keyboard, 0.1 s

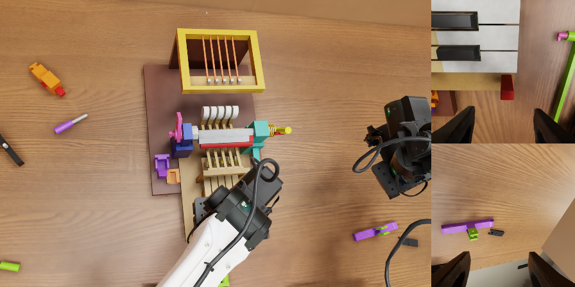R 543 668 152, 50 86 -2, 80 -45 40, 51. L 154 735 47, 4 100 -1, 11 -1 -99, 49. Camera 860, 22 93 28, 97 -23 0

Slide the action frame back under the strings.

R> d11 f5 s5 i2 e7 j1
